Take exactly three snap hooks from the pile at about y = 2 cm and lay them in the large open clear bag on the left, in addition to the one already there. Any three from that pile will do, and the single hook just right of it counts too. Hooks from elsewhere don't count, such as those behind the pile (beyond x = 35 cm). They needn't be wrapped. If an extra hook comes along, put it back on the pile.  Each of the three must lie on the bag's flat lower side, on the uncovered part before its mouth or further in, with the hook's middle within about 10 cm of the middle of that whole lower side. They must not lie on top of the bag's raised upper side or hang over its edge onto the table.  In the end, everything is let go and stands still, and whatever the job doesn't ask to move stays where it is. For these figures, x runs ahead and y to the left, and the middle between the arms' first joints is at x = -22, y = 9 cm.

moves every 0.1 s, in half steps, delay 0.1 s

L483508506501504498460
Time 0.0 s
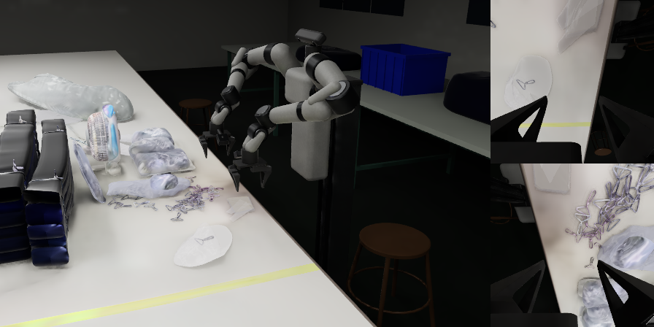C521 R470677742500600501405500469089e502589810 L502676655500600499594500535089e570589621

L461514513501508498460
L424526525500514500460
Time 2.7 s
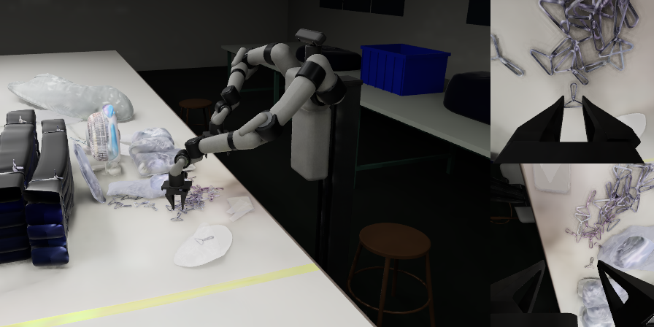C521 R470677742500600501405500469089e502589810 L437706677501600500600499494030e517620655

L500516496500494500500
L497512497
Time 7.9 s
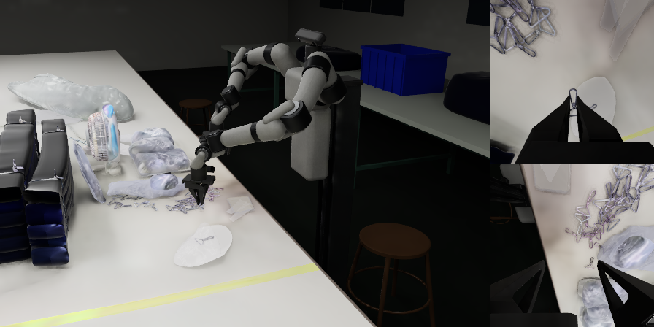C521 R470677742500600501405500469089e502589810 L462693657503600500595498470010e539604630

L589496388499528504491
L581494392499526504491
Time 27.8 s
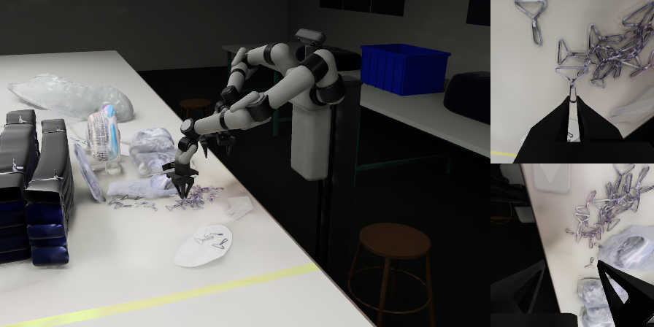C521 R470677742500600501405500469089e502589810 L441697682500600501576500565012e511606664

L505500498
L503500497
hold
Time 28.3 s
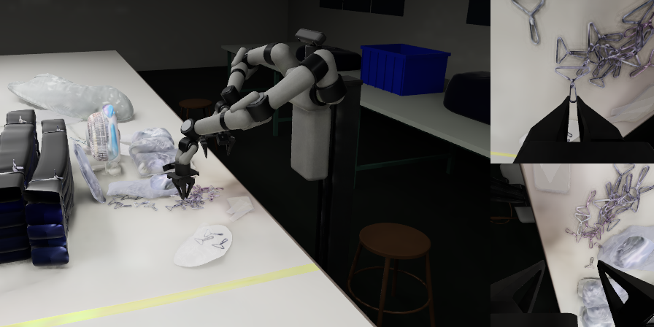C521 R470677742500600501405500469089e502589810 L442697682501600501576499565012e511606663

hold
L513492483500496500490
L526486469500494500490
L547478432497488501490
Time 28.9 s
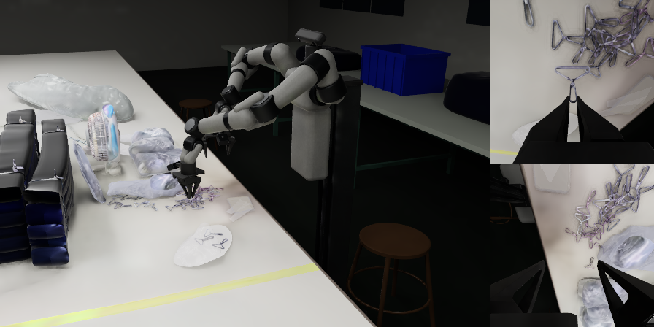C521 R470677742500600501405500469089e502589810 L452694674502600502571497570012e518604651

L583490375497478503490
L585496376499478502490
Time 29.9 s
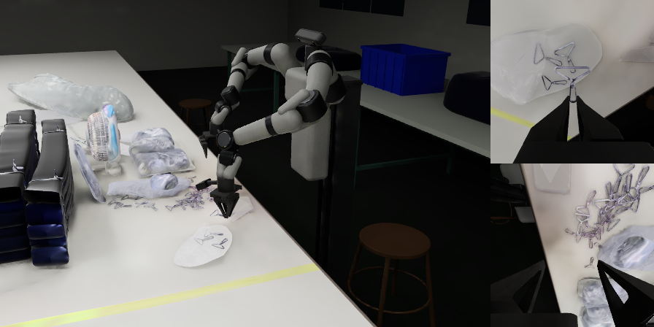C521 R470677742500600501405500469089e502589810 L483692634502600501551498586012e548596626

L495500502
L496500500
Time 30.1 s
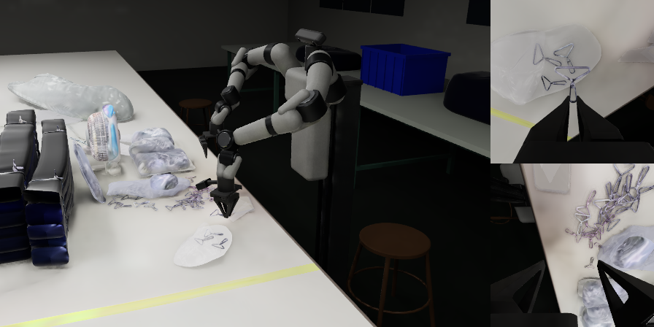C521 R470677742500600501405500469089e502589810 L483692634502600501551498586012e548596626

L496500500
L497500503
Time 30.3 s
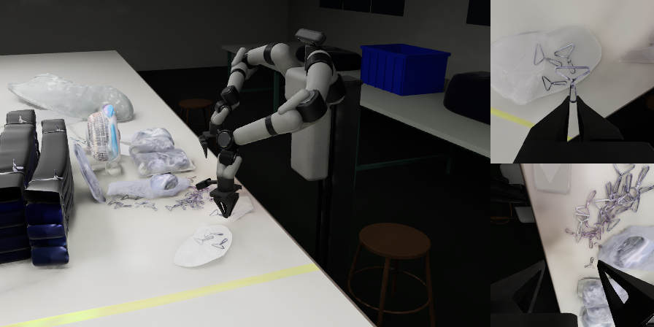C521 R470677742500600501405500469089e502589810 L483692634501600500551499586012e548596626

hold
hold
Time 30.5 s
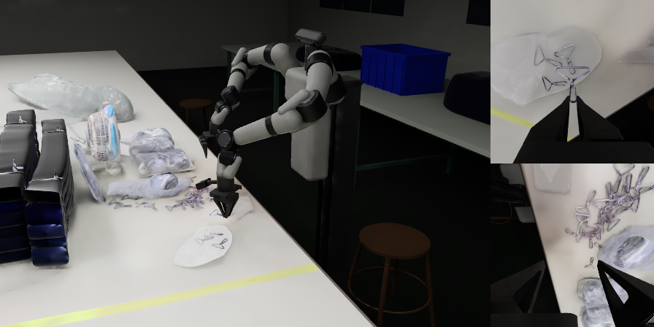C521 R470677742500600501405500469089e502589810 L483692634501600500551499586012e548596626

L497516501
L497532501
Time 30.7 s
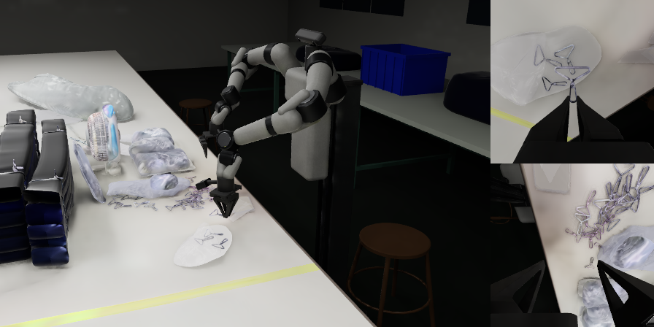C521 R470677742500600501405500469089e502589810 L483693635501600500551499586012e547597626

L499558502
L496572500
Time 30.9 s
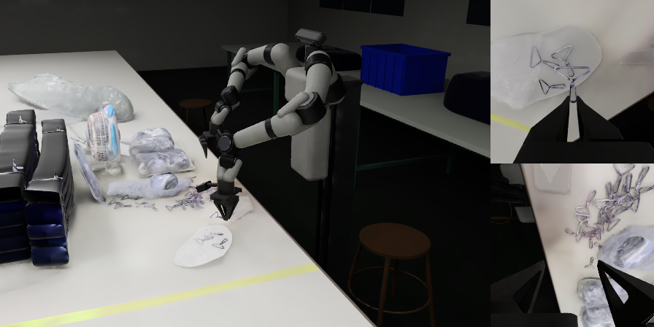C521 R470677742500600501405500469089e502589810 L483698635501600501551499586012e546600626

L493564495
L486546493
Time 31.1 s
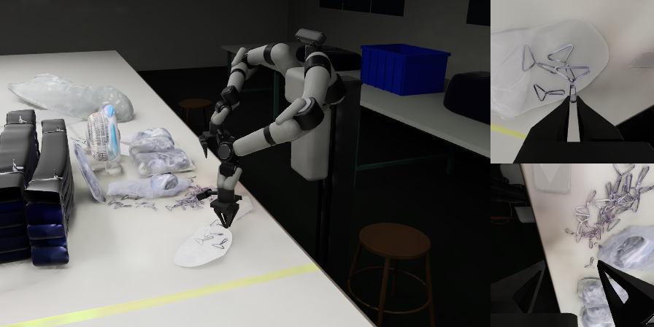C521 R470677742500600501405500469089e502589810 L483706635502600501551499586012e545604627

L482524485
L485514488
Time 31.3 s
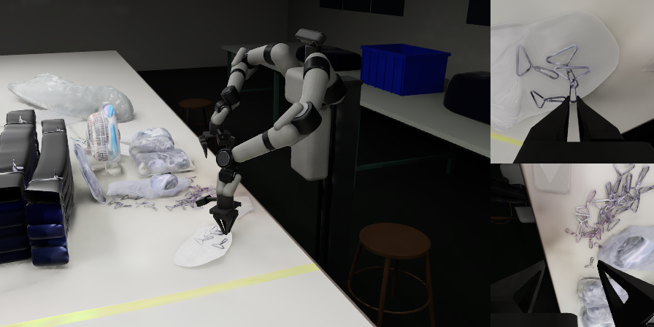C521 R470677742500600501405500469089e502589810 L481709633501600499551500586012e543606628

L493508495503500499514
L498504499503500499512
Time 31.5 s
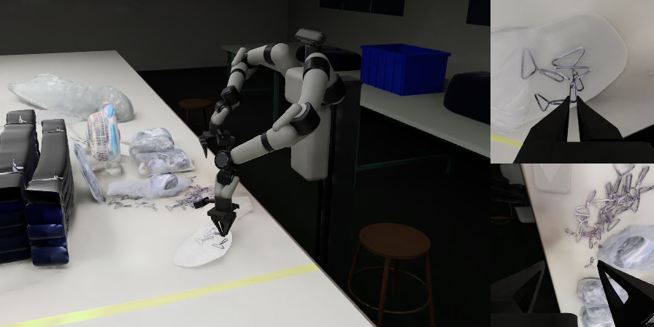C521 R470677742500600501405500469089e502589810 L481709632501600500551500586013e543607628

L497500501502500501510
hold
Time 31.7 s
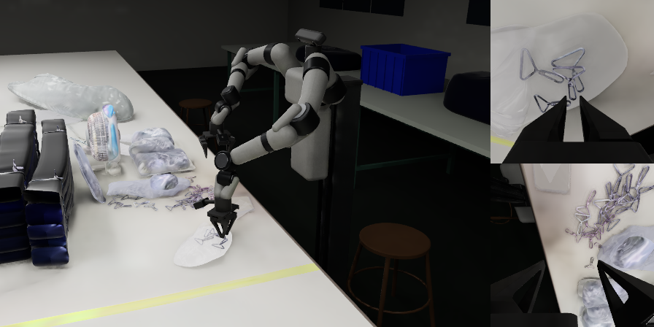C521 R470677742500600501405500469089e502589810 L480709633501600500551500586022e543607629

hold
hold
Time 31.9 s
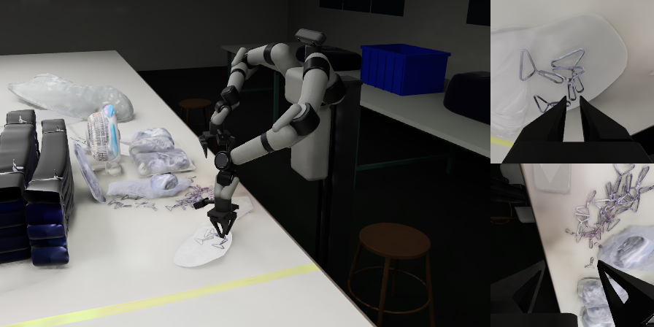C521 R470677742500600501405500469089e502589810 L480709633501600500551499586022e543607628

hold
hold
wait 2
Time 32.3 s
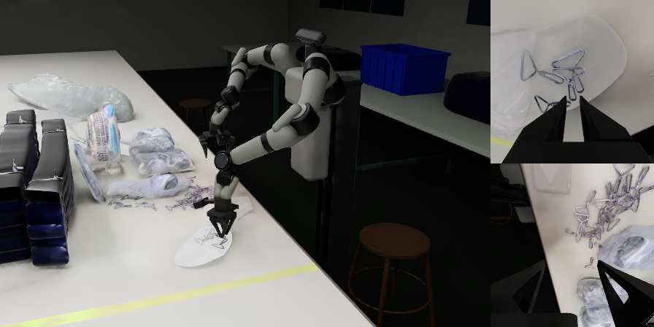C521 R470677742500600501405500469089e502589810 L480709633501600500551499586022e543607628

L500484500
L500468500
L502444522500500500538
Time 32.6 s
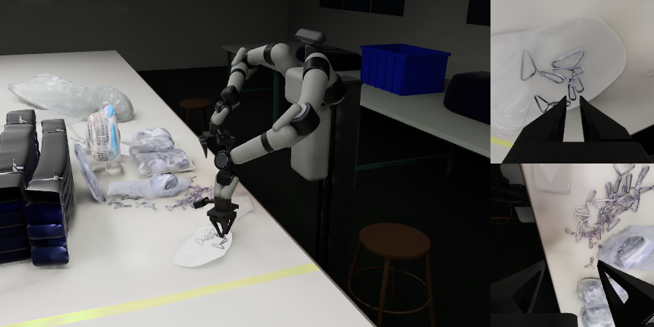C521 R470677742500600501405500469089e502589810 L480707633500600501552499586022e543605628

L505430543498500499538
L504426570497502501525
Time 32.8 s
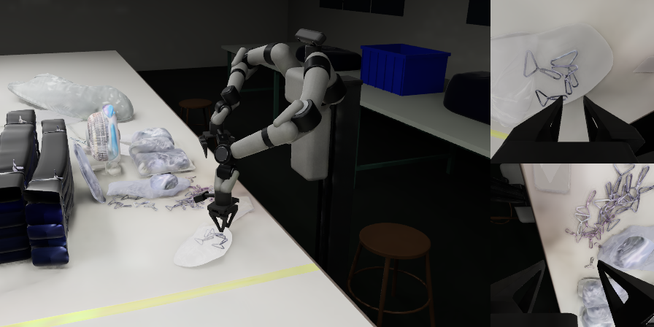C521 R470677742500600501405500469089e502589810 L481703636501600502551498586045e544603628

L502428586497500501506
L505436583
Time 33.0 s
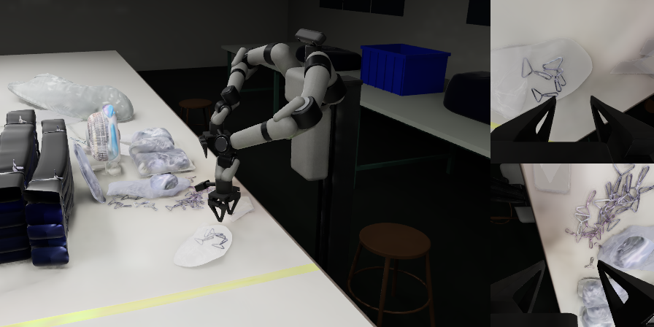C521 R470677742500600501405500469089e502589810 L481693646501600501551498586059e544601627

L505446577
L507464560
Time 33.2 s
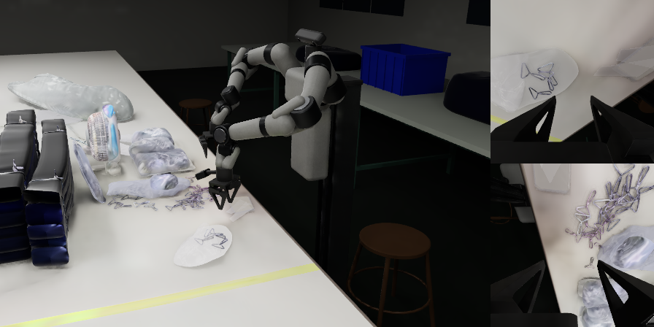C521 R470677742500600501405500469089e502589810 L481687654501600501551499586059e543602627

L507476545e486480510
L504488518e491474507
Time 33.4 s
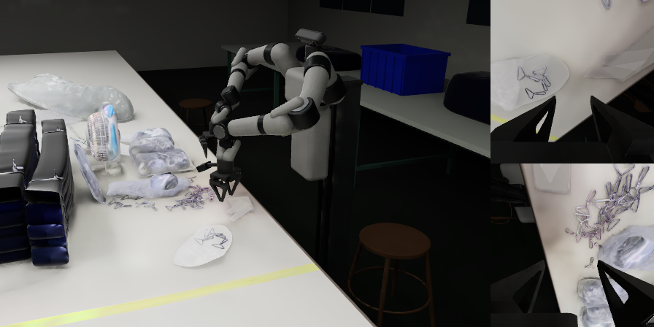C521 R470677742500600501405500469089e502589810 L483685659502600502551497586059e542601628

L496490500
L492494493
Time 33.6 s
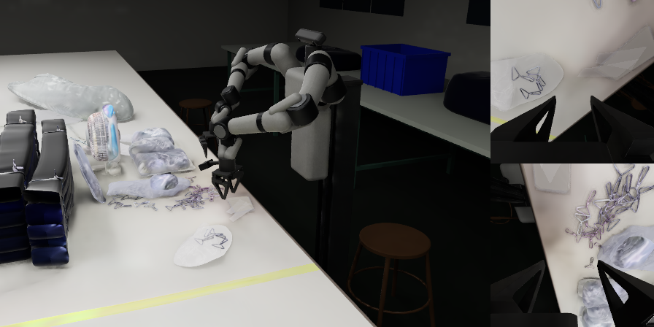C521 R470677742500600501405500469089e502589810 L483685660503600502552497586059e542599629

L495498496
L495498496
